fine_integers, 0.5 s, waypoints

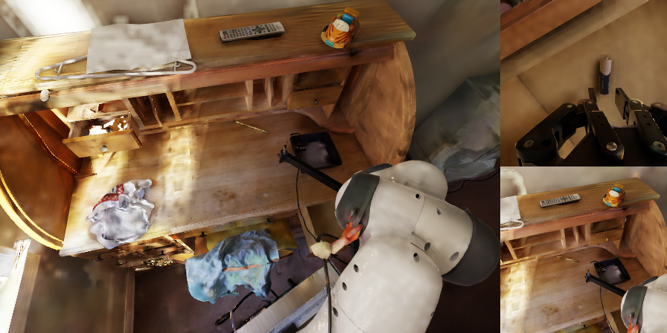R 549 188 50, -3 15 -99, -67 73 13, 29. Camera 3 179 1026, 26 42 -87, 85 -53 0
54948,18761,5007,-11157,28939,2351,2938

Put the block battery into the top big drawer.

53088,19899,20443,-9044,30546,5275,3443
